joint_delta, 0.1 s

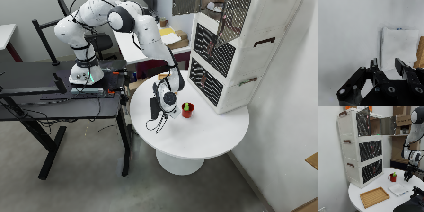R joints -19 61 -10 -101 51 134 -70, 478 -180 78, -1 48 -88, 2 88 48, 45. Camera 395 -976 985, 3 69 -73, 100 -6 -1

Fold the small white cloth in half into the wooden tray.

R489518508529508488507501
